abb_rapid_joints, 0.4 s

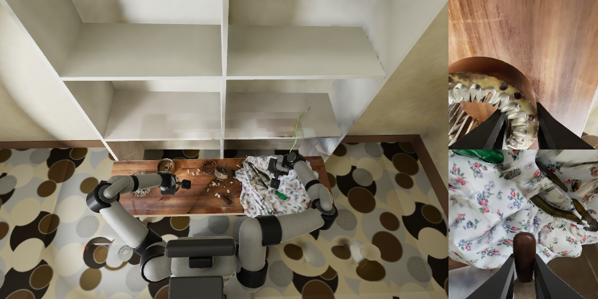R joints -51 66 -55 -88 -58 -46 -42, 450 -352 149, 20 -7 -98, 32 95 0, 17. L joints 49 153 58 -129 59 40 -31, 389 201 78, 5 8 -100, -100 2 -5, 26. Camera -121 -45 1342, 51 -3 -86, -4 -100 1
T_ROB_R: MoveAbsJ [-51.1,65.7,-55.2,-88.3,-58.3,-46.3,-42.0], vmax, fine, tool0;
T_ROB_R: g_MoveTo 17.3;
T_ROB_L: MoveAbsJ [49.4,152.6,58.0,-128.8,59.0,40.1,-30.5], vmax, fine, tool0;
T_ROB_L: g_MoveTo 25.9;

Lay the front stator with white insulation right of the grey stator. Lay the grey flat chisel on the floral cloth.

T_ROB_R: MoveAbsJ [-49.8,63.9,-51.7,-83.5,-66.0,-51.8,-34.9], vmax, fine, tool0;
T_ROB_R: g_MoveTo 0.0;
T_ROB_L: MoveAbsJ [50.8,155.3,56.0,-126.4,60.0,38.3,-28.4], vmax, fine, tool0;
T_ROB_L: g_MoveTo 0.0;
